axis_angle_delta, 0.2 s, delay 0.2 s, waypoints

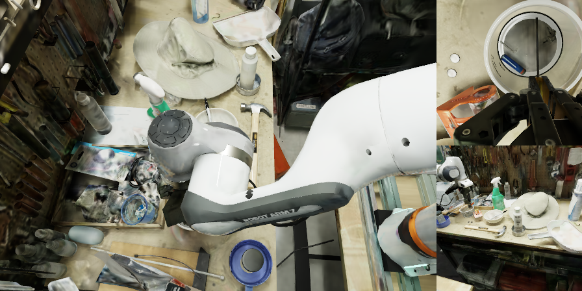R 608 -44 80, 2 1 -100, 92 40 2, 10. Camera 508 162 790, 4 -45 -89, -100 -8 -1

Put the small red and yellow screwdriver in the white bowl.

position: -0.9 -0.5 5.5; rotation: -0.18 0.86 -0.48 1.5; gripper: 0.0
